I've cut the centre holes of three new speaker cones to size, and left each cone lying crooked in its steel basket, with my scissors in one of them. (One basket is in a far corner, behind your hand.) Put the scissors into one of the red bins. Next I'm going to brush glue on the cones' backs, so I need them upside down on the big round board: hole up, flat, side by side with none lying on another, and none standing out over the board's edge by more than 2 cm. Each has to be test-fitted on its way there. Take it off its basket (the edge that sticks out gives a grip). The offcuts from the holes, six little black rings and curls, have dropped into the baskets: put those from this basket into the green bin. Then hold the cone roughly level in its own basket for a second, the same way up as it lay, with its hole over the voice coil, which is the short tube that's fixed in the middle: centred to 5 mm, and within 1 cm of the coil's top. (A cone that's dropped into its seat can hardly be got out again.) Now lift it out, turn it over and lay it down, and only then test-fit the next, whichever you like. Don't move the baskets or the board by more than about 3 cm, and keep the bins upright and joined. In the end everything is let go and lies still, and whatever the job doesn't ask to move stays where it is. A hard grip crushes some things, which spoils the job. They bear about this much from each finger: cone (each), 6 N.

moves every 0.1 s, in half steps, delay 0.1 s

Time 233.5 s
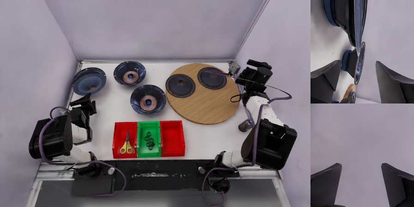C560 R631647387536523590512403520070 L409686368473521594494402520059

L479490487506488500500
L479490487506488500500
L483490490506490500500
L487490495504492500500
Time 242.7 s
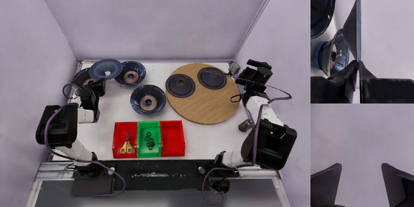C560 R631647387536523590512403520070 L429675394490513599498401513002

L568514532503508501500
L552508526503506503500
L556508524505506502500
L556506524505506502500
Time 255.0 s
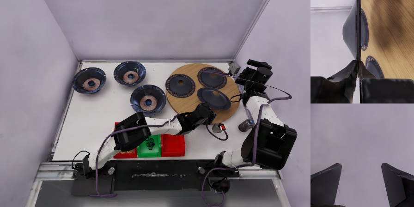C560 R631647387536523590512403520070 L573685355574532560480594473002

L525504487514502503500
L517506495511498500500
L509508501507496495500
L506510504507494495500
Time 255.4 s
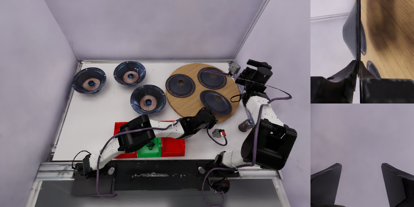C560 R631647387536523590512403520070 L576690353574532558476595479002

L504502505504494494500
L502502504504494494500
L501500502502494495500
L501502502502494495500
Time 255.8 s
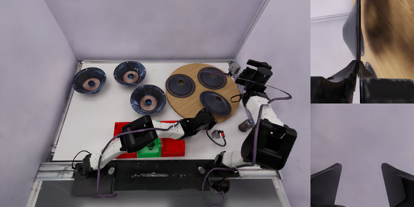C560 R631647387536523590512403520070 L577692354575531559477595480002

L498508501500494496500
L498514501
L498510501
L496510500
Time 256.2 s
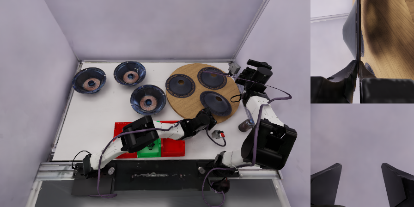C560 R631647387536523590512403520070 L577694354575530559478596480002

L496508500
L496504500
L496506500
L496506500
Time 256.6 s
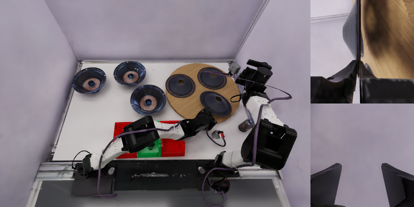C560 R631647387536523590512403520070 L577694354575529559478596481002

L496506500
L495506498
L495504498
L496502500
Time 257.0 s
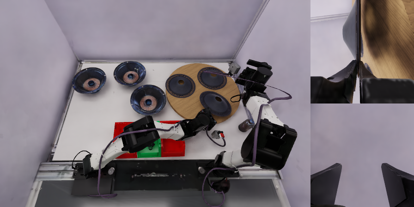C560 R631647387536523590512403520070 L577694354575529560478596481002

L497504497
L497504499
L497504499
L498504501
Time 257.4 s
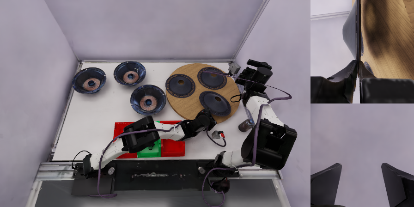C560 R631647387536523590512403520070 L577694354574529561479596481002

hold
hold
hold
hold
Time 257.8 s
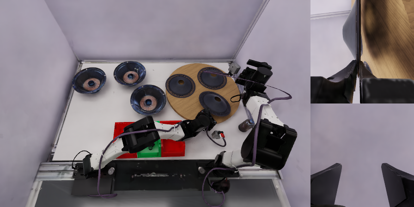C560 R631647387536523590512403520070 L577695354574529561479596480002

L500500500500502500540
L500500500500502500540
L500500500500502500540
L502498499500502500531
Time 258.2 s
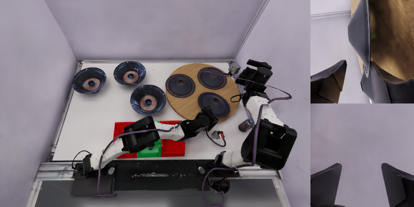C560 R631647387536523590512403520070 L576695354574529561479596480050

L503496501500502500527
L501496502500500500515
hold
hold
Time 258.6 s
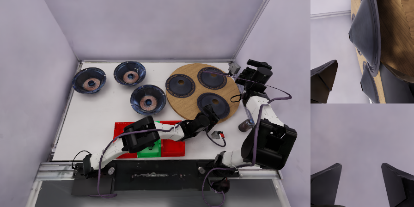C560 R631647387536523590512403520070 L576695354574529561479596480070

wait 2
L502504499
L502512499
L502516499
L501522502
L491514493
L480502484
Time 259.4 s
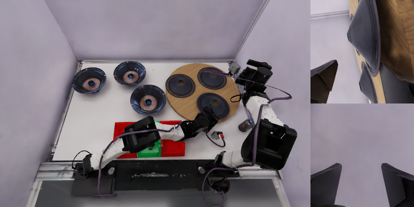C560 R631647387536523590512403520070 L576697354573530561478595480070

L466480471
L458450461
L455432456
L461416460
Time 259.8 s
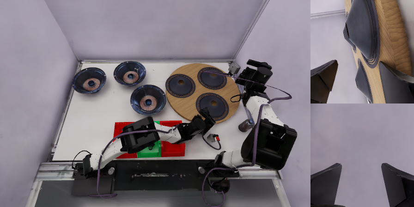C560 R631647387536523590512403520070 L570699349573532560475595479070

L470406469503498492500
L471406477503498492500
L473420483502496495500
L474434485
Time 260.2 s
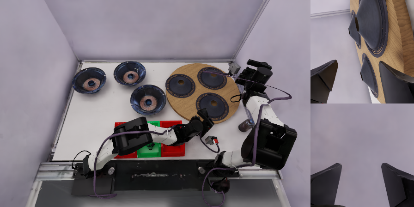C560 R631647387536523590512403520070 L566690345574530560477595480070

L479446485
L479456487
L485462489
L488466492
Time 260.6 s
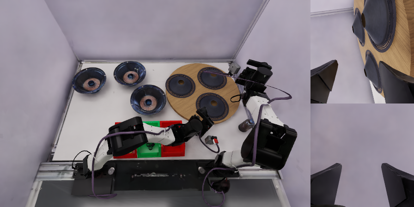C560 R631647387536523590512403520070 L565687344574530560477595480070

L491468493
L491468493
L493468494
L497476497
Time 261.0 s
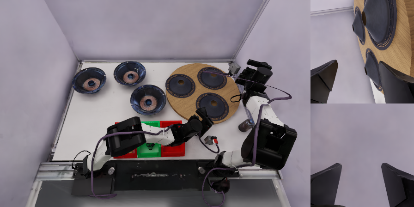C560 R631647387536523590512403520070 L564684343574530561477595480070

L498490501
L498506501
L500512500
L501510502
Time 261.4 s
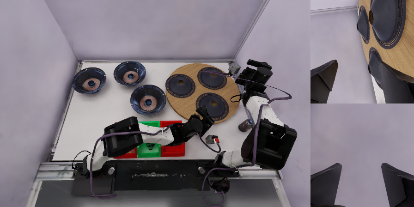C560 R631647387536523590512403520070 L563681343574529561479596480070

L500510500
L501510502
L501510502
L500508500
L501508502
L501508502
L500508500
L502508499
L500508500
L501508502
L500508500
L500506500
L501506502
L503506501
L502504499
hold
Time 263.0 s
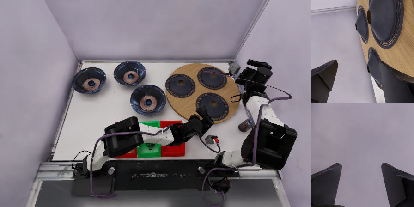C560 R631647387536523590512403520070 L563683343573530561478595480070

L500496500
L503494501
L501494502
L501494502
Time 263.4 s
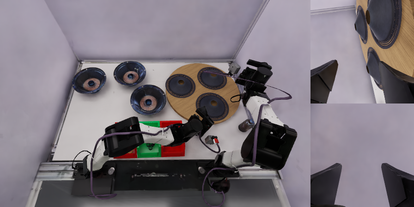C560 R631647387536523590512403520070 L563683343573530561478595480070

L500494500
L502494499
L502494499
L500494500
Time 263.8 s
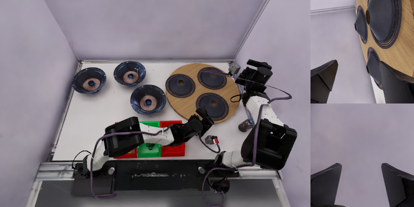C560 R631647387536523590512403520070 L563683343573530561478595480070

L501494502
L501494502
L500494500
L502496499
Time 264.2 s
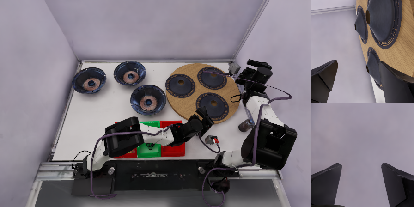C560 R631647387536523590512403520070 L563683343573530561478595480070

L502494499
done
